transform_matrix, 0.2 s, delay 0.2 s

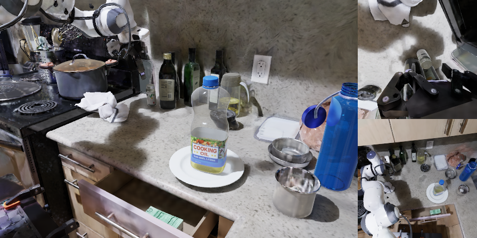R 784 235 313, 28 -5 -96, 53 84 11, 71. Camera 14 -646 624, 69 59 -42, 65 -76 0
matrix: -0.804 0.526 0.278 0.784 0.535 0.843 -0.050 0.235 -0.261 0.108 -0.959 0.313; gripper: 0.071

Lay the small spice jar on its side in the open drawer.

matrix: -0.786 0.556 0.271 0.791 0.566 0.823 -0.045 0.233 -0.247 0.118 -0.962 0.305; gripper: 0.070
